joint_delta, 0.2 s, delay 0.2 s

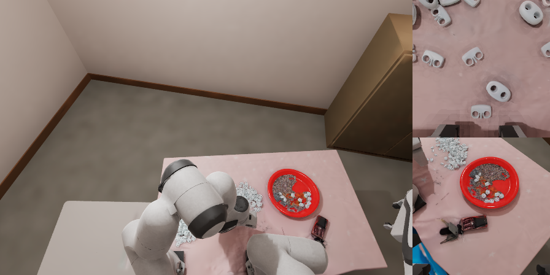R joints -7 -44 -62 -133 -20 102 -56, 113 -625 370, 21 24 -95, 74 -67 0, 78. L joints -57 23 -2 -155 8 178 -9, 182 -104 23, -1 -1 -100, -23 -97 1, 30. Camera -107 20 1199, 57 1 -82, -1 -100 -2

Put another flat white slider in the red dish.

L485531519518504513498500
